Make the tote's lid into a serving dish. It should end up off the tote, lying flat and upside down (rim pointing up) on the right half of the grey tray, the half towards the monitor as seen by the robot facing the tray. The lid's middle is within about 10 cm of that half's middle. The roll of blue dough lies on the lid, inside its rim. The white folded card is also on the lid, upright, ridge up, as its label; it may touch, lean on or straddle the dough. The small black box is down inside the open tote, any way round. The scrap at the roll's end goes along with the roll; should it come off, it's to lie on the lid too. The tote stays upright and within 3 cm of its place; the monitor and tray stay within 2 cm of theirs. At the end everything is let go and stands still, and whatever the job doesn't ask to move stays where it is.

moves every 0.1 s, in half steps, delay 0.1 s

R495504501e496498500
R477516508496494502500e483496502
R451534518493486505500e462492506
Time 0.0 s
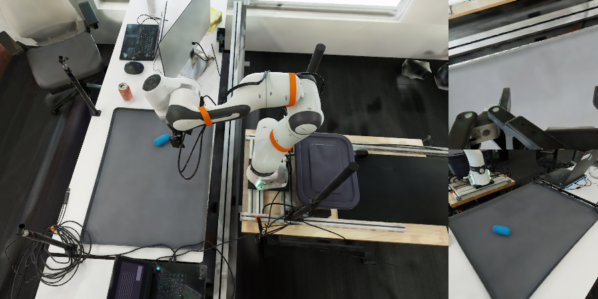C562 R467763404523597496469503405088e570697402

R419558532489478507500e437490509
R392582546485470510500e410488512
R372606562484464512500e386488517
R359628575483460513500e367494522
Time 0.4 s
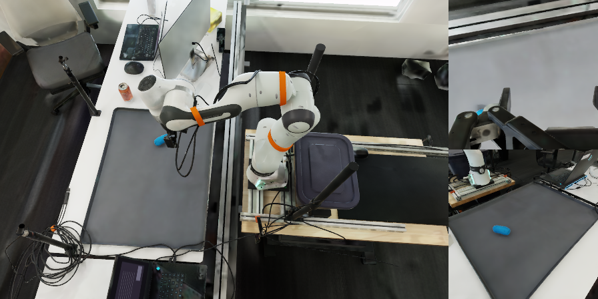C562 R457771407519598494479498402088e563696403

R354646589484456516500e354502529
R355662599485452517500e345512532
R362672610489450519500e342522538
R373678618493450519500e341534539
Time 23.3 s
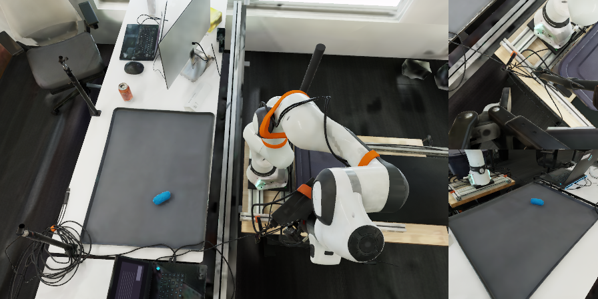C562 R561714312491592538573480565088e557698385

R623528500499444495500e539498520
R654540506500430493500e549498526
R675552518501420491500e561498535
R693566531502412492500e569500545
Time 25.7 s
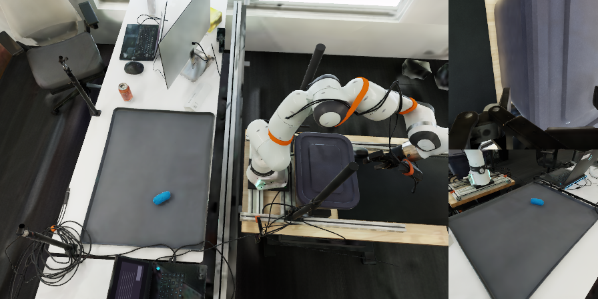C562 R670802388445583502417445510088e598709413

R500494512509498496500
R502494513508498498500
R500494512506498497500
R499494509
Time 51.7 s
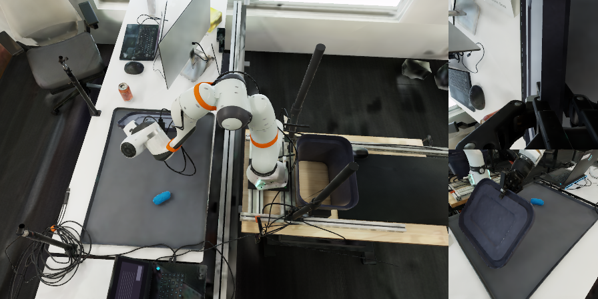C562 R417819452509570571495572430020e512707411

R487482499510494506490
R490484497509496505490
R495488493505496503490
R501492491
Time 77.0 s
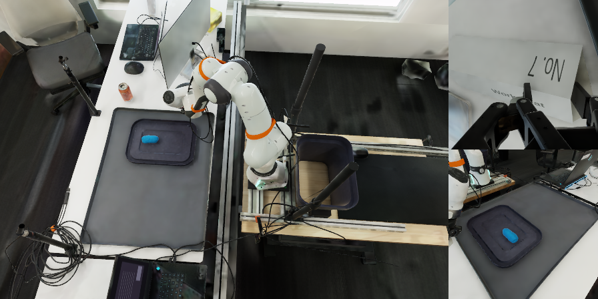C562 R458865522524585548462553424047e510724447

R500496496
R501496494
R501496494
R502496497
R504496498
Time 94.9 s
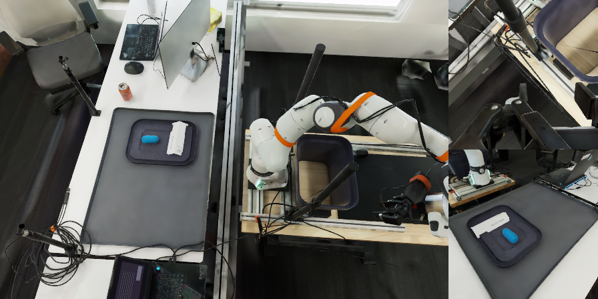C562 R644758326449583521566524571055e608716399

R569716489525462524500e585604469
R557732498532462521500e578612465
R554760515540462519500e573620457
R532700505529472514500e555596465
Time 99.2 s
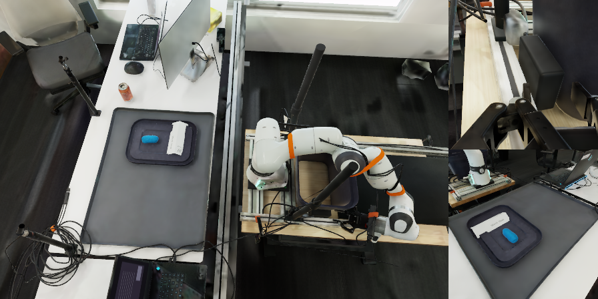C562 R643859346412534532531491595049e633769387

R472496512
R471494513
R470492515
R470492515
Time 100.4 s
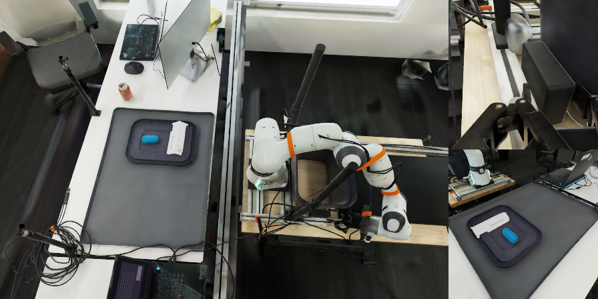C562 R636860347412533532532493594049e633764391

R489492512
R490492510500500500460
R491492511500500500460
R492494509500500500460
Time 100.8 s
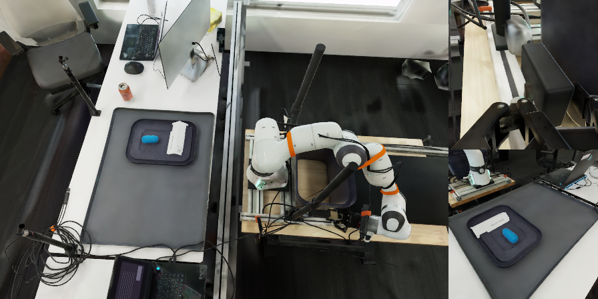C562 R635859348411533532532493595037e633763392

R496498502501500498464
R499498497501500498470
R502500497501502498470
R502500497500502500470
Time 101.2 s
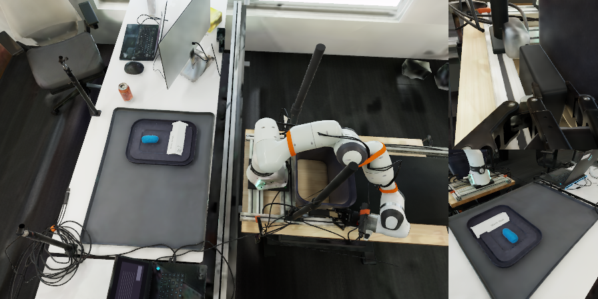C562 R634859349411534532531493595030e633762393

R504500498
R505500499
R504500500
R504500500
R504500500
R504500500
R504500500
R504500500
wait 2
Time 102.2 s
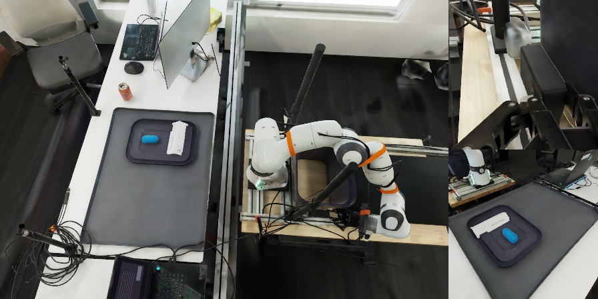C562 R634859348412534532532493595030e633761393

hold
hold
hold
hold
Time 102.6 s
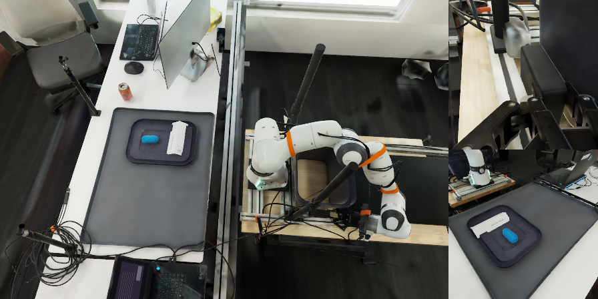C562 R635858348412534533532492594029e633762393

hold
hold
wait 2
R506488497498488499490
R516474493498478499490
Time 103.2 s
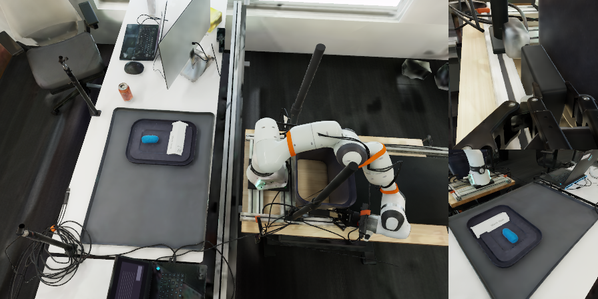C562 R634858349412534533532492594029e633762393

R527454490498470499490
R533436487499464497490
R541414482500466493490
R544396477501472491490
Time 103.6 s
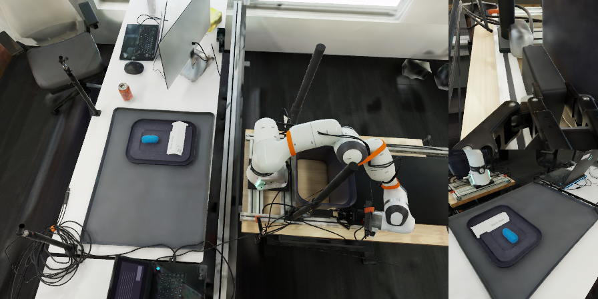C562 R639855348409534523523494597029e633761395

R542376455502480485490
R538362434503486479490
R531354419504490472490
R526350416505494471490
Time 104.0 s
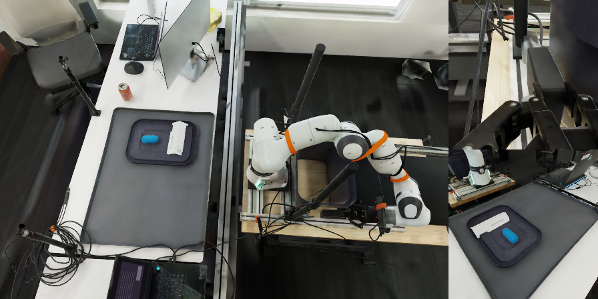C562 R646841343410541515513494599027e631753397

R515344435503500471490
R507342456500504472490
R495338485494508474490
R487334506491510476490
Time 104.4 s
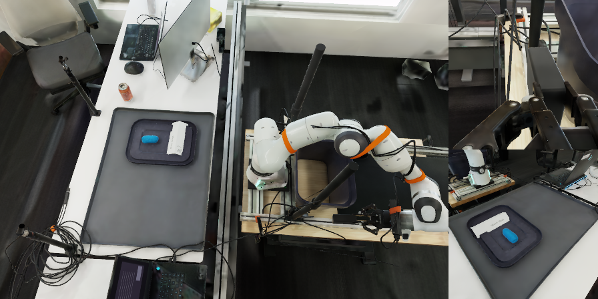C562 R650819333417553517516494599027e626741394

R479336527487512479490
R471342541486514480490
R466378563487516483490
R460414581490518485490
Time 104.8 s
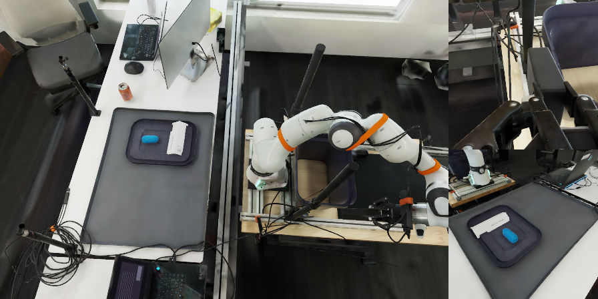C562 R650795334425563519524498597027e618728396

R461450579494516487490
R458480589496516491490
R458500596497518489490
R459512603497520489490
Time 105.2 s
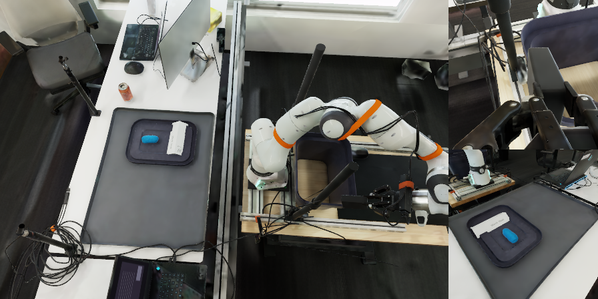C562 R647785344429567523533502594027e608717401

R467518585500516488490
R468520588500516484490
R468520590500518484490
R467520601499520481490
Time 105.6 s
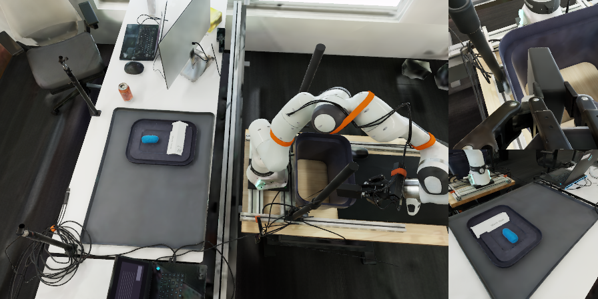C562 R643784356432568528542505591027e599709404

R472520588503516483490
R471520594503516483490
R469522598503518483490
R468524604503520483490
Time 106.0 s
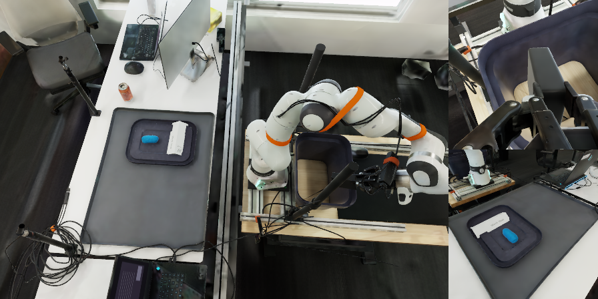C562 R640784367438571532550506586027e587703403

R470524591503516483490
R471522585505514484490
R472522576504510486490
R474522568503508488490
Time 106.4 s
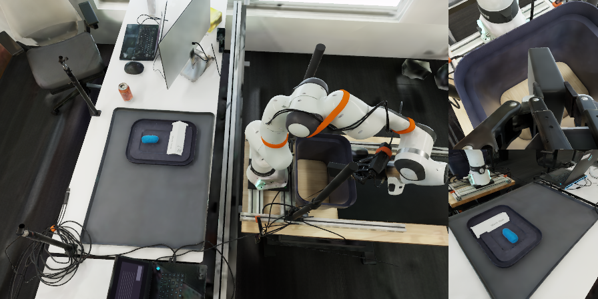C562 R638784379444574537559504580027e573698397

R478524561500504488490
R481524553500502488490
R485524547499502490490
R486524540501500491490
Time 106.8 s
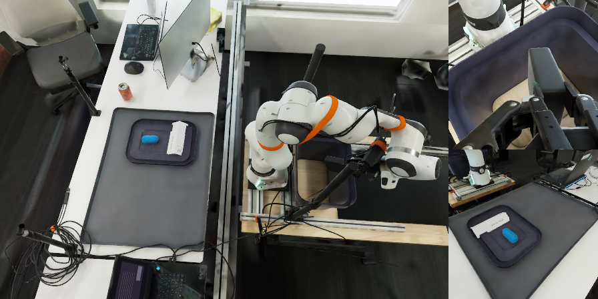C562 R635784385448575540564503577027e564697392

R489524535501500491490
R490524533501500491490
R490524533500500493490
R490522529500498493490
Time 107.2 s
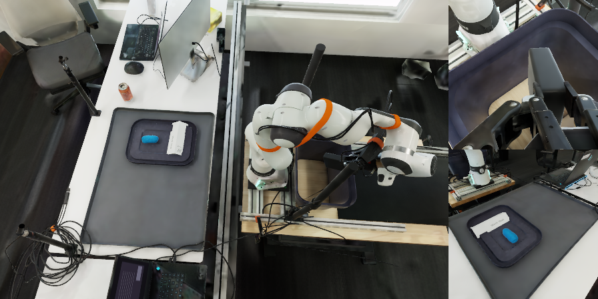C562 R634784389450576542566502575027e559697389

R491522523500496493490
R495522516500496493490
R495524513500496493490
R496524511500496493490
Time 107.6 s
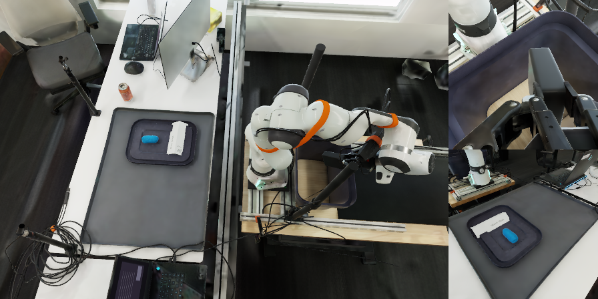C562 R634784391451576542566502575027e557697388

R496524511500496493490
R496520511500496496490
R497512510
R499504506
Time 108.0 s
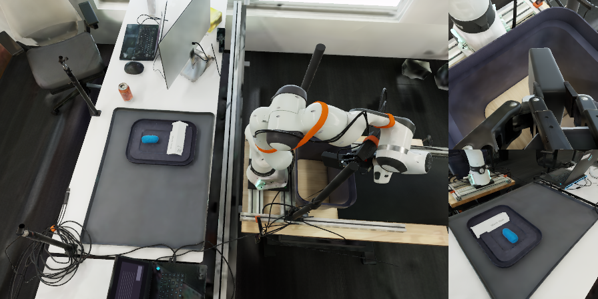C562 R633787391452577541566501575027e556697387

hold
hold
hold
hold
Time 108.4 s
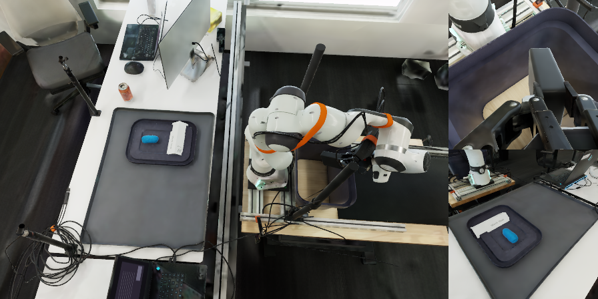C562 R633787392452578541565500576027e555697386

R502500497
R502500497
R502500497
R502500497
R502500497
R502500497
R504500498
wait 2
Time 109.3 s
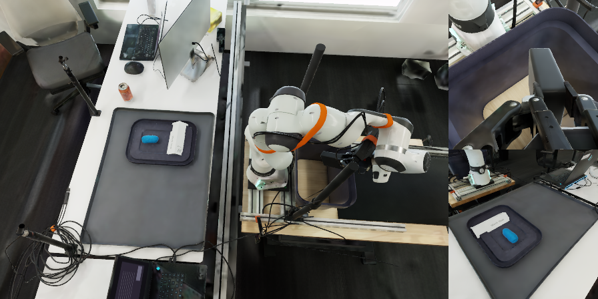C562 R633787392452578541565500576027e555697386

hold
hold
hold
hold
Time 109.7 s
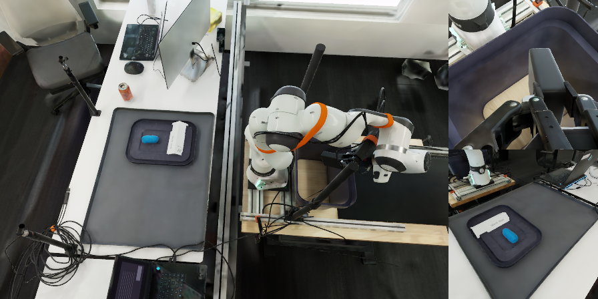C562 R633787392452578541565500576027e555697386

hold
hold
hold
hold
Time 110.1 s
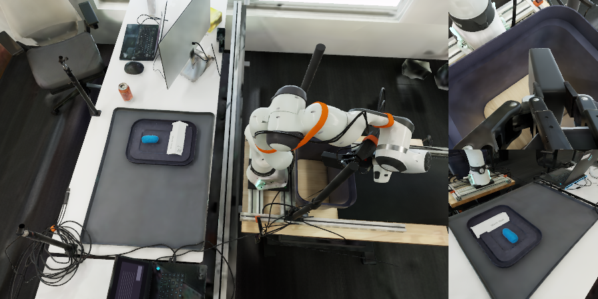C562 R634787392452578540565501576027e556697386

R491526511503508499490
R485554521503518499490
R481580533503528499490
R480574535503528499490
R476576537504530498490
R476578542504534498490
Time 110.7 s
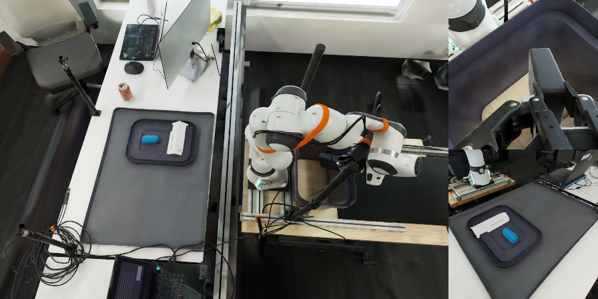C562 R632797394455578544571502570027e555697386

R473584547505538496490
R475566543505532496490
R474568545503532495490
R477570547503534495490
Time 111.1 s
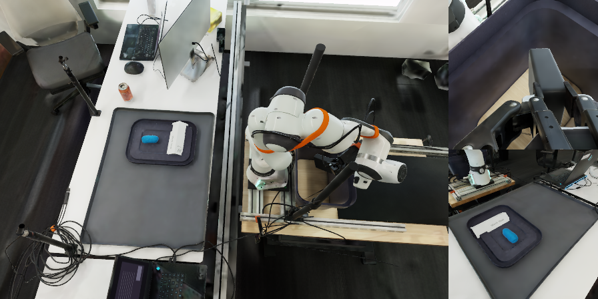C562 R629810398462578550581502559027e553697386

R477578551503536495490
R476564546502530497490
R478568543502528497490
R481574540502526497490
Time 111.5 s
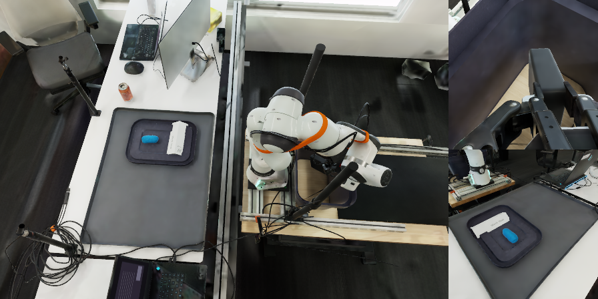C562 R627820401468578554587502549027e552698385

R481584540502526497490
R482572531501522498490
R480582523500518500490
R484588519501514498490
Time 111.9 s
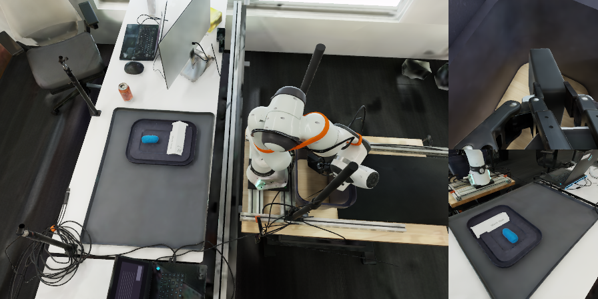C562 R626829406475578558592501539027e555697387

R484602519501512498490
R485588514500508500490
R482586508496506502490
R484582504495504501490
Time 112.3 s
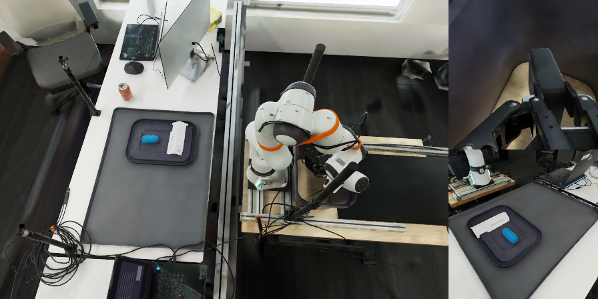C562 R625841409480577561595499532027e566697393

R491570492491502499490
R493562480488500497490
R498552467483500497490
R506544462482500494490
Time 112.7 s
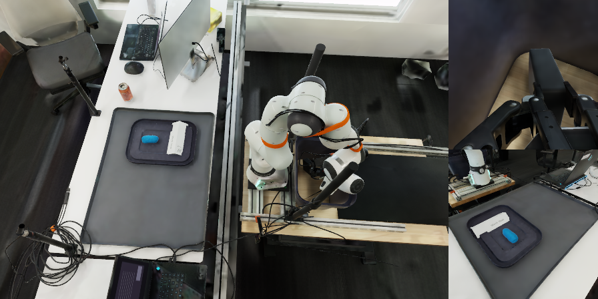C562 R625849407481579558595500531027e575698400

R502536473484500495490
R499538469482500494490
R497540468481500496490
R497542468481500496490
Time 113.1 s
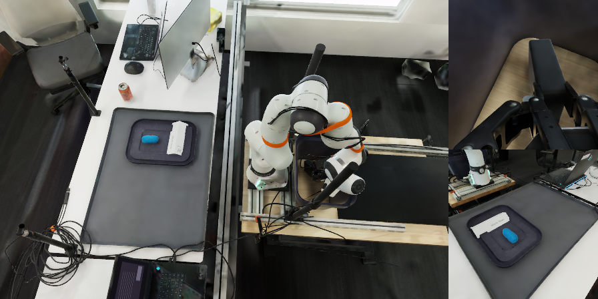C562 R627850404482582555595499532027e577699402

R493538475485500498490
R493536480485500498490
R491534483487500499490
R491534483487500499490
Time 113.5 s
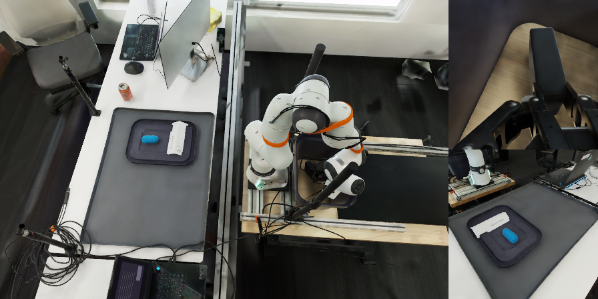C562 R628853400484585551595499531027e579699403

R491532483487500499490
R491532483487498499490
R488528489489498498490
R488526493491498499490
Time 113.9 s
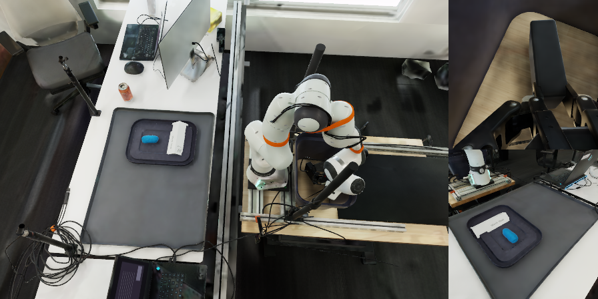C562 R629855398485587548595499531027e581700404

R486522496493500500490
R485520498495500501523
R485520498495500501523
R486518501495500501523
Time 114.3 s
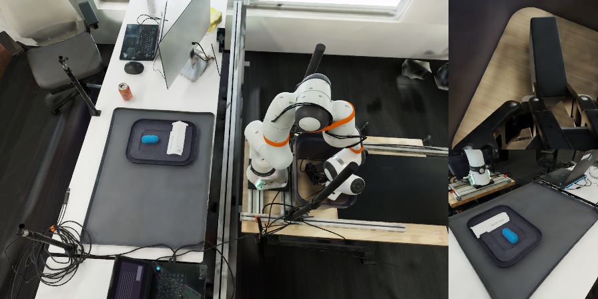C562 R629855397486587546595499531031e582700405

R485516503497500501516
R486510504497500501507
R492504502
hold
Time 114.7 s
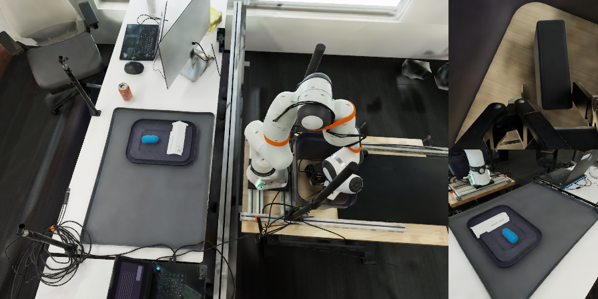C562 R627858397484589544595501532050e583701406

R502496501
R503494502
R503494502
R503494502
R503494502
R503494502
R502494501
R500496500
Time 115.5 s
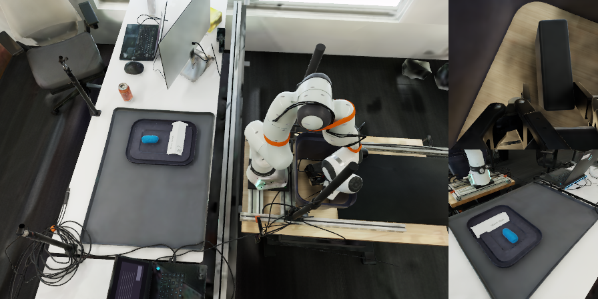C562 R627858397485589544595501532050e583701406

hold
hold
hold
hold
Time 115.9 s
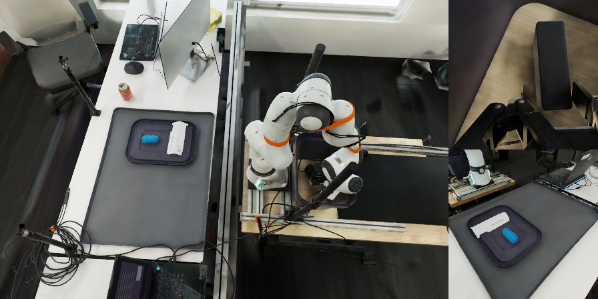C562 R628857397486588544595500531050e582700405

hold
R497458505
R497416510
R502378517501492498500
R511352532507488492500
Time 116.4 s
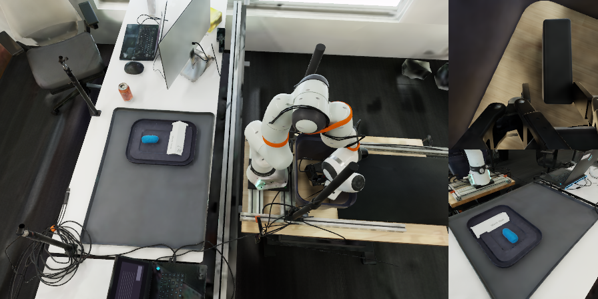C562 R626853394481590540594505534050e575699400

R512342535510478490500
R509342524508468493500
R507346508504468498537
R508350498499470502537
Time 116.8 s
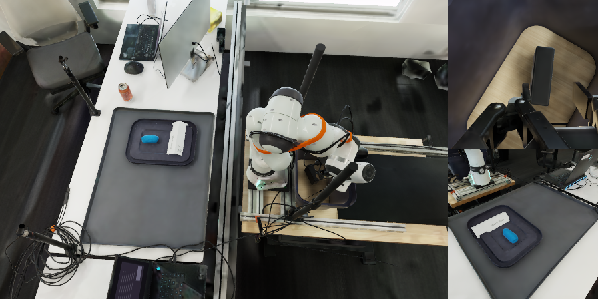C562 R628833398480589541589498546052e549698384

R509352489497482505534
R509354484496490507525
R504396486495496509516
R497438489495498509507
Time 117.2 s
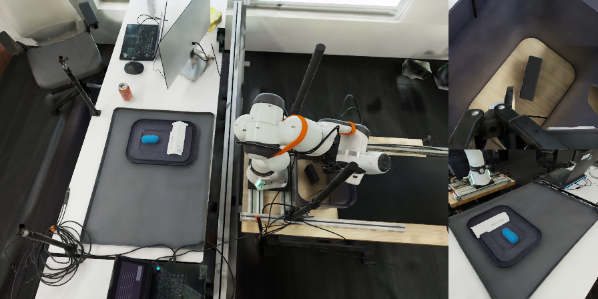C562 R632809397479589540584495554088e537701381

R491474492494498510500
R488492493494498510500
R488496493494498510500
R490496494494498510500
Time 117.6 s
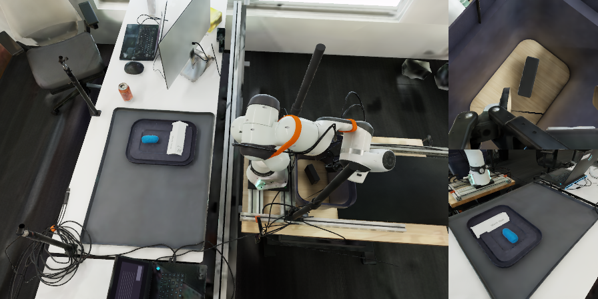C562 R631807397479589540584495555088e534701380

R494496494495498509500
R499498495496500507500
R501502494
R503504495
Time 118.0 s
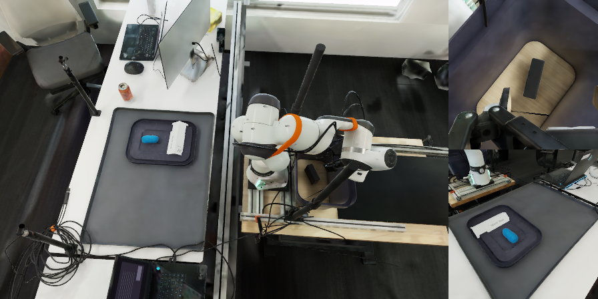C562 R630806397476589538583499555088e535701381

R502504497
hold
hold
hold
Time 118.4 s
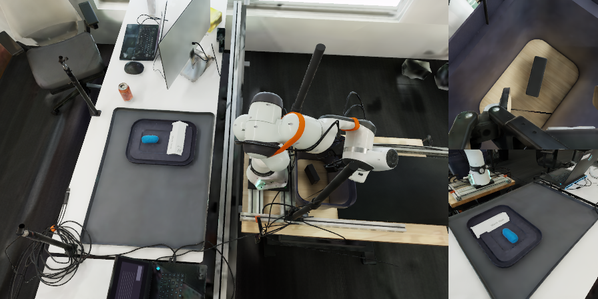C562 R630806396474589537584501555088e536700382

R500498504
R500498504
R500498504
R500498504
R498498503
R498498503
R498498503
R500498504
R500498504
R498498503
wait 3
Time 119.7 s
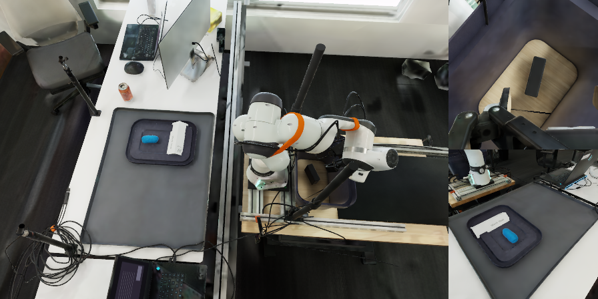C562 R631806396475589537584500555088e536700382

done
